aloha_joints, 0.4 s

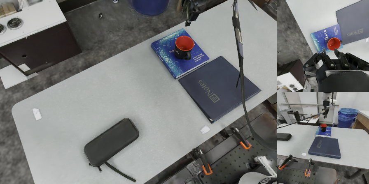R joints -45 52 49 -71 -36 103 -67, 698 -164 214, -9 3 -100, -94 34 9, 39. Camera 314 316 768, 33 -20 -92, -52 -85 0
[-0.777, 0.911, 0.861, -1.242, -0.631, 1.792, -1.170, 0.47]

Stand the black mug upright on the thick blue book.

done
